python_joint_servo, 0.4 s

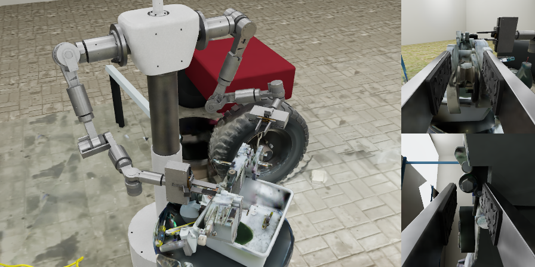R joints 112 -96 -87 -67 85 46 -2, 608 -77 267, 70 72 0, 0 0 -100, 23. L joints -85 -110 47 -123 -81 99 75, 394 281 279, 62 -79 1, -79 -62 1, 29. Camera 1541 -624 1254, -73 39 -57, 47 88 0
right.servo_j([1.954, -1.670, -1.527, -1.170, 1.482, 0.805, -0.033])
right.gripper.move(0.023)
left.servo_j([-1.481, -1.923, 0.829, -2.143, -1.420, 1.732, 1.301])
left.gripper.move(0.029)

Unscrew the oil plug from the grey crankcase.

right.servo_j([1.979, -1.676, -1.529, -1.135, 1.484, 0.795, -0.043])
right.gripper.move(0.019)
left.servo_j([-1.490, -1.924, 0.804, -2.144, -1.428, 1.755, 1.297])
left.gripper.move(0.034)
